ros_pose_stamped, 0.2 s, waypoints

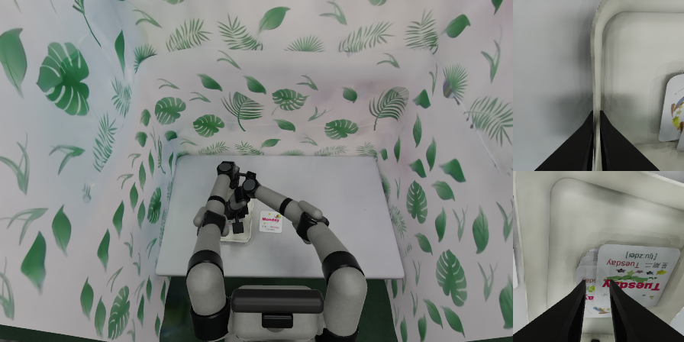R 429 145 48, 0 5 -100, -17 98 5, 26. L 589 167 29, -5 0 -100, -100 7 5, 5. Camera -107 26 1242, 54 2 -84, 1 -100 -2
right_pose: {position: {x: 0.4292, y: 0.1451, z: 0.0480}, orientation: {x: -0.083, y: 0.996, z: 0.027, w: 0.000}}
right_gripper: {position: 0.0257}
left_pose: {position: {x: 0.5895, y: 0.1671, z: 0.0286}, orientation: {x: 0.683, y: -0.730, z: -0.017, w: 0.018}}
left_gripper: {position: 0.0053}

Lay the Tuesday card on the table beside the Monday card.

right_pose: {position: {x: 0.4263, y: 0.1463, z: 0.0460}, orientation: {x: -0.086, y: 0.996, z: 0.030, w: -0.002}}
right_gripper: {position: 0.0270}
left_pose: {position: {x: 0.5901, y: 0.1695, z: 0.0280}, orientation: {x: 0.682, y: -0.731, z: -0.015, w: 0.019}}
left_gripper: {position: 0.0000}
